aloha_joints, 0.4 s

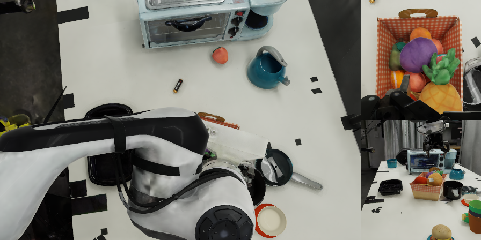R joints -10 24 -2 -98 30 129 96, 699 -72 231, 23 33 -92, 82 -58 -1, 87. Camera 583 -132 914, 9 25 -96, 94 -33 0
[-0.171, 0.424, -0.043, -1.718, 0.516, 2.257, 1.679, 0.99]

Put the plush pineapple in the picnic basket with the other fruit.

[-0.173, 0.417, -0.046, -1.719, 0.486, 2.236, 1.697, 0.99]
